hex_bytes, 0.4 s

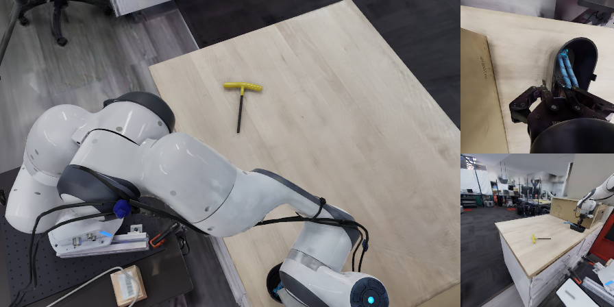R 204 974 92, -7 99 12, -44 -14 89, 28. Camera 1014, 0 90 44, 100 0 0

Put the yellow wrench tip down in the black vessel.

7FC7FD62D800800800AE8
